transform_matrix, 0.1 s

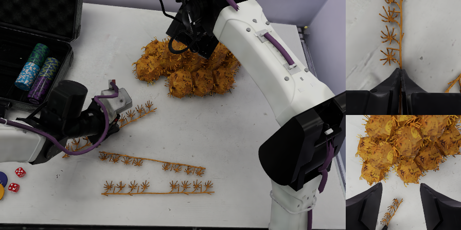R 476 -135 199, 59 -23 -77, -50 -86 -13, 55. L 337 41 23, 42 -71 -56, -85 -52 1, 3. Camera 3 1 717, 47 -14 -87, -5 -99 13
right matrix: 0.631 -0.498 0.595 0.476 -0.459 -0.858 -0.232 -0.135 0.625 -0.127 -0.770 0.199; gripper: 0.055
left matrix: 0.303 -0.854 0.423 0.337 -0.477 -0.520 -0.709 0.041 0.825 0.013 -0.565 0.023; gripper: 0.003

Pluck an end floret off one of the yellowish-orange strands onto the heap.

right matrix: 0.551 -0.769 0.323 0.436 -0.732 -0.632 -0.256 -0.100 0.401 -0.095 -0.911 0.149
left gripper: 0.000
